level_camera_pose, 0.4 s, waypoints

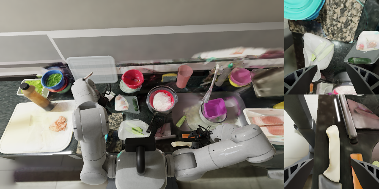R 329 1061 264, -58 82 0, 0 0 100, 63. L -210 893 429, 36 93 -3, -19 11 98, 61. Camera 1136, 0 85 52, 100 0 0
R582765316442582500500500600063 L448723357536593497481511598061

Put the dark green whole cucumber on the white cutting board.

R582765316442582500500499600064 L438739369502600503511497599062
